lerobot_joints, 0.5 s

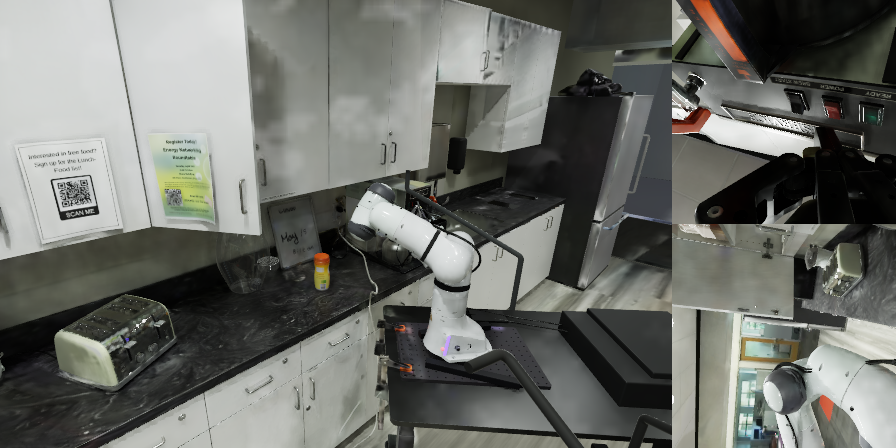R joints -21 68 -61 -132 -138 84 -109, 23 -676 372, 15 -80 58, 87 39 31, 0. Camera 302 1081 883, 6 -94 -33, -100 -7 0
{"j1.pos": -21.3, "j2.pos": 67.7, "j3.pos": -61.4, "j4.pos": -131.6, "j5.pos": -138.1, "j6.pos": 84.5, "j7.pos": -109.3, "grip.pos": 0}

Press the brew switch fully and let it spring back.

{"j1.pos": -24.5, "j2.pos": 68.9, "j3.pos": -61.5, "j4.pos": -129.9, "j5.pos": -139.4, "j6.pos": 84.1, "j7.pos": -108.0, "grip.pos": 0}
